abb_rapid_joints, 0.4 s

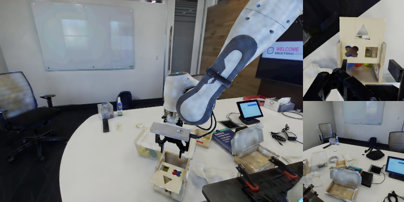R joints 72 14 -20 -140 9 152 83, 314 374 244, 0 0 -100, 65 76 0, 76. Camera -148 615 679, 89 -28 -36, -30 -96 2
MoveAbsJ [71.6,14.2,-20.4,-139.5,9.0,152.1,83.2], vmax, fine, tool0;
g_MoveTo 76.4;

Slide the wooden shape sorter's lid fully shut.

MoveAbsJ [75.3,19.7,-16.9,-138.1,12.0,156.3,88.2], vmax, fine, tool0;
g_MoveTo 45.8;
